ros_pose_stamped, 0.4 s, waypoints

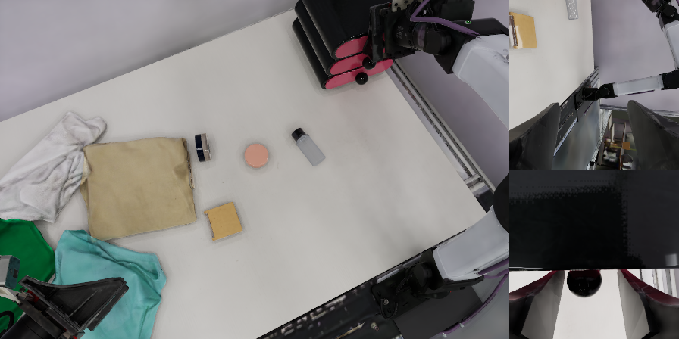R 464 -444 154, 73 -9 -68, -13 -99 -1, 54. L 236 193 213, 46 -85 -25, -2 -29 96, 63. Camera 145 7 751, 29 -14 -95, -44 -90 0
right_pose: {position: {x: 0.4642, y: -0.4443, z: 0.1537}, orientation: {x: 0.913, y: -0.061, z: 0.403, w: 0.021}}
right_gripper: {position: 0.0535}
left_pose: {position: {x: 0.2357, y: 0.1933, z: 0.2132}, orientation: {x: 0.779, y: 0.131, z: 0.196, w: 0.581}}
left_gripper: {position: 0.0631}

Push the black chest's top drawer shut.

right_pose: {position: {x: 0.4671, y: -0.4448, z: 0.1560}, orientation: {x: 0.910, y: -0.060, z: 0.410, w: 0.023}}
right_gripper: {position: 0.0536}
left_pose: {position: {x: 0.2353, y: 0.1936, z: 0.2132}, orientation: {x: 0.780, y: 0.131, z: 0.194, w: 0.581}}
left_gripper: {position: 0.0635}
